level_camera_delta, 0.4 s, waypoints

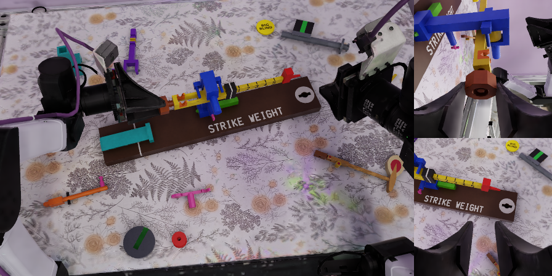R 214 569 365, -43 39 81, 88 0 47, 28. L -105 671 387, 95 11 28, 15 -98 -14, 34. Camera 813, -1 91 42, 100 1 0

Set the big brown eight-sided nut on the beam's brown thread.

R500500500500500500501 L503496503536504510466
